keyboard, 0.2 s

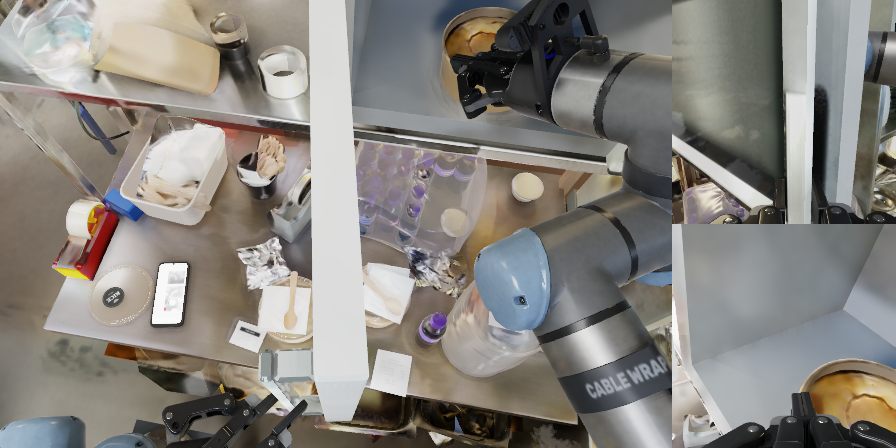R 156 425 438, -45 53 72, 74 -23 63, 3. L -44 445 44, 70 18 69, 70 0 -71, 20. Camera 1040, 0 89 45, 100 0 0

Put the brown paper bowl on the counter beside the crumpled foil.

R> d1 r2 s22 e1 x3 L> x20
